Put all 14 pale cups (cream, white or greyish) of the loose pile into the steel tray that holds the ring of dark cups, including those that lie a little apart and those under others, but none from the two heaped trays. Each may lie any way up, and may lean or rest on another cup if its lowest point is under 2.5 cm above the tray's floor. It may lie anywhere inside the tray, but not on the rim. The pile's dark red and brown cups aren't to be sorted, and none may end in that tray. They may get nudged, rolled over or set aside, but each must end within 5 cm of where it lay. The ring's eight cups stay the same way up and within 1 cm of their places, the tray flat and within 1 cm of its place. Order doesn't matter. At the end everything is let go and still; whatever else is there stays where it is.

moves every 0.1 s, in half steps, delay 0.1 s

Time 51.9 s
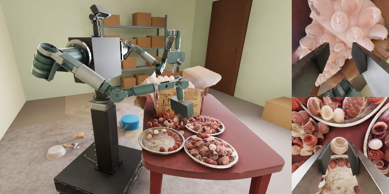C520 R556618474518598510547500412029e463564435 L560562576500600500417500444040e538553626

R396488460502526506500e447570426
R387500454500528506500
R380508453501528508500
R378508453501528508500
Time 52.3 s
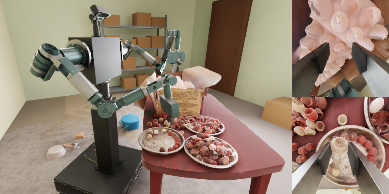C520 R532617466515599508528503404029e452577423 L560562576500600500417500444040e538553626

R383504456500528506500
R381508455500528506500
R383510456500528506500
R408536466500520506500
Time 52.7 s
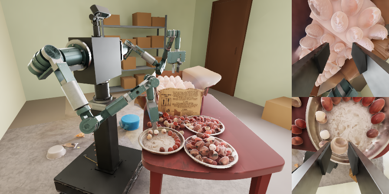C520 R506618456511599505506505400029e436588414 L560562576500600500417500444040e538553626

R436562477500514504500
R468564488501508502500
R490562497
R497544499
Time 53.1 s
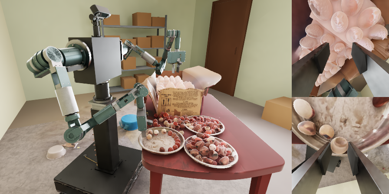C520 R498629454510599506500506400029e425594411 L560562576500600500417500444040e538553626

R496528500
R498512501
hold
hold
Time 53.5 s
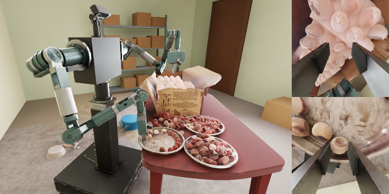C520 R498633454510599506500506400029e423595411 L560562576500600500417500444040e538553626

hold
R500500500500500500514
R500500500500500500510
R497486499
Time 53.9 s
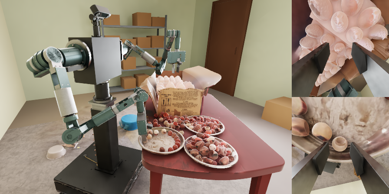C520 R498633454510599506500506400039e423595411 L560562576500600500417500444040e538553626

R497472499
R509446501500496500500
R520422503499494498500
R566444518499486496500
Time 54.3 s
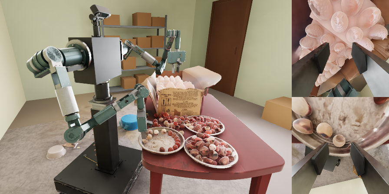C520 R498626453508600505501505400040e428593412 L560562576500600500417500444040e538553626

R606476533499478496500
R616488538499476496500
R622492540499474496500
R622494540499474496500
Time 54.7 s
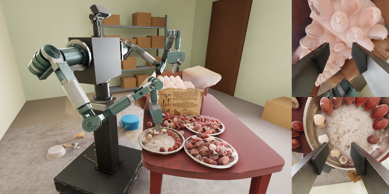C520 R520620460511599506518504402040e444583418 L560562576500600500417500444040e538553626

R619492539499476496500
R613492539499478496500
R606494538497478497500
R581508528499482498500
